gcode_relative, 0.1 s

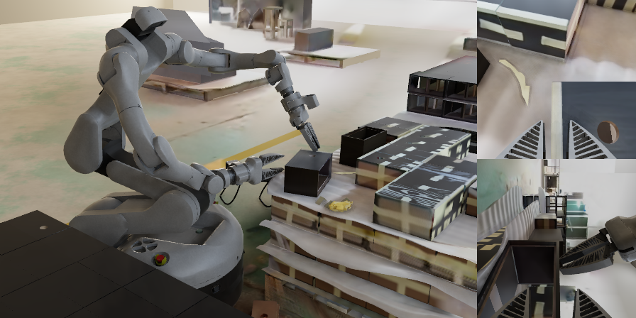R 432 242 101, 55 84 -1, 1 0 100, 47. L 537 401 128, 50 -3 -86, -6 -100 0, 25. Camera 970 -1732 861, -32 88 -34, 94 34 0

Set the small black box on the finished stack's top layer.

T1 G91 G1 X0.0 Y0.0 Z0.0 A0.0 B0.0 C0.0 S48.1
T2 G91 G1 X0.0 Y0.0 Z0.0 A0.0 B0.0 C0.0 S26.4
